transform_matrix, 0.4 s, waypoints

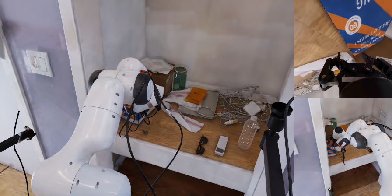R 817 148 51, 56 0 -83, 50 80 34, 86. Camera -269 -311 889, 75 35 -56, 43 -90 0
matrix: -0.659 0.500 0.562 0.817 0.602 0.798 -0.004 0.148 -0.451 0.336 -0.827 0.051; gripper: 0.086

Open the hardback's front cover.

matrix: -0.664 0.492 0.563 0.821 0.588 0.809 -0.012 0.153 -0.461 0.323 -0.826 0.039
